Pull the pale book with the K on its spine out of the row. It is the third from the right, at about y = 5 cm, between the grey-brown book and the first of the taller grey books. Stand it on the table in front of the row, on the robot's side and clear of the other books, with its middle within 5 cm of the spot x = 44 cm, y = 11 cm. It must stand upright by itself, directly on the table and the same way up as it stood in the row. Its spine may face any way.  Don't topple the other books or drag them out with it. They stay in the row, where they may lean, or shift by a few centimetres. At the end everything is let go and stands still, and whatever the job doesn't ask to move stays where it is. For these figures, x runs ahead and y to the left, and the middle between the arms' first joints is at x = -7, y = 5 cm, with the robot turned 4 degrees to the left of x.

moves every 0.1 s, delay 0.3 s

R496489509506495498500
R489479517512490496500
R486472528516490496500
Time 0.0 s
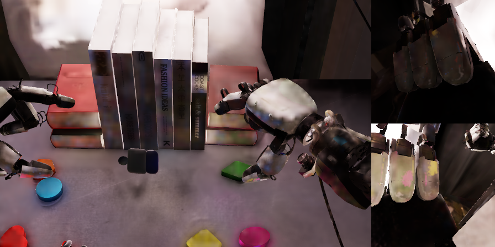C545 R522650391420560501536548420098 L447649392597505477522455587096

R485473533517491496500
R485477535515492495500
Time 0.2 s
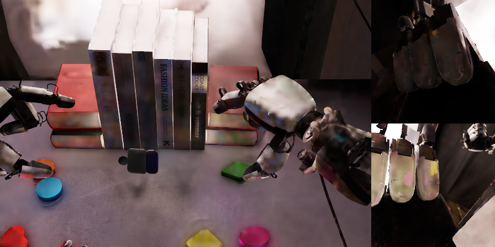C545 R521647394422563499543552426098 L447649392597505477522455587096

R485481535514493494500
R486485530511495495500
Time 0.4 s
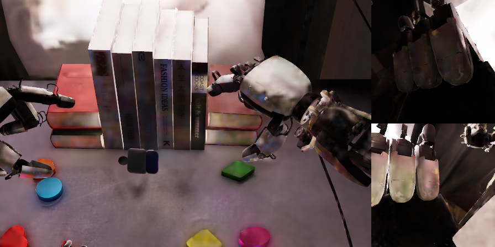C545 R520641400425566502549558434098 L447649392597505477522455587096

R486488531510497495500
R485489534510497493500
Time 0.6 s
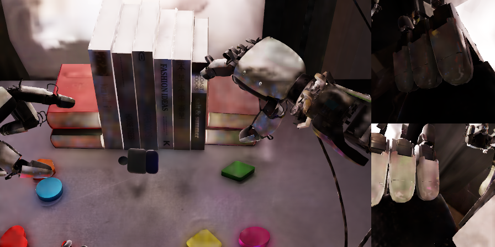C545 R518638406428569504554561442098 L447649392597505477522455587096

R486490532509497493500
R485490534510498491500
